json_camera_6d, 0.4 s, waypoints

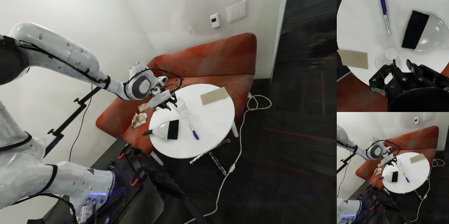R 31 -31 753, 56 55 62, -83 45 34, 44. Camera 574, -48 -60 -64
{"arm": {"position": [0.031, -0.031, 0.753], "rotation": [0.088, 0.702, -0.706, -0.826, 0.448, 0.342], "gripper": 0.044}}

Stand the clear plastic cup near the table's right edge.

{"arm": {"position": [0.031, -0.031, 0.752], "rotation": [0.067, 0.706, -0.705, -0.822, 0.439, 0.362], "gripper": 0.001}}
